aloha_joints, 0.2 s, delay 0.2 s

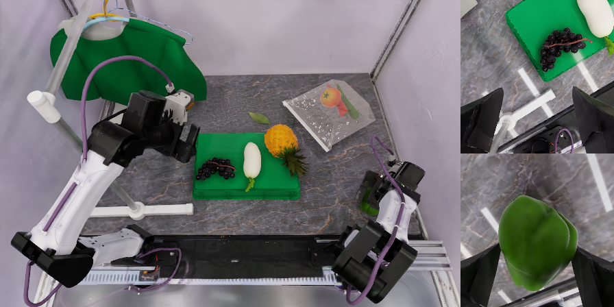R joints -41 56 26 -33 -6 -10, 154 -420 37, 40 -21 -89, -48 -88 0, 83. L joints -30 65 80 -62 1 1, 234 168 284, 57 -36 -73, -52 -86 2, 84. Camera -178 10 942, 50 3 -87, 1 -100 -3
[-0.522, 1.134, 1.401, -1.087, 0.023, 0.013, 0.99, -0.709, 0.973, 0.445, -0.582, -0.097, -0.175, 0.99]

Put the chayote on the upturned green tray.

[-0.522, 1.134, 1.401, -1.087, 0.023, 0.013, 1.00, -0.707, 1.007, 0.434, -0.495, -0.095, -0.173, 1.00]
